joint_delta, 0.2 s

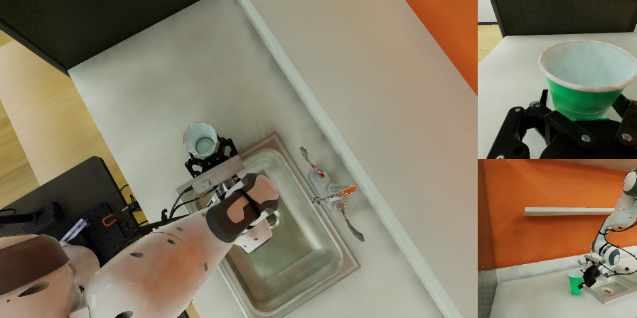R joints -20 39 10 -121 69 110 21, 502 141 165, 0 95 -32, 100 -1 -1, 87. Camera 510 -63 965, 7 12 -99, 86 -51 0

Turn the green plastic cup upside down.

R454604509580496378467501
